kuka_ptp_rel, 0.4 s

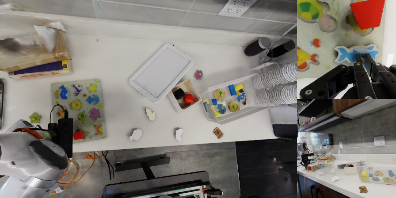R joints 43 27 6 -112 -6 138 -40, 397 479 30, 1 -1 -100, -100 -5 -1, 11. Camera 454 200 700, 16 -17 -97, -4 -99 17

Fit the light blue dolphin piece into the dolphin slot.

PTP_REL {A1 0.23, A2 0.22, A3 0.06, A4 0.28, A5 -0.07, A6 -0.08, A7 0.32}
GRIP(0.0)
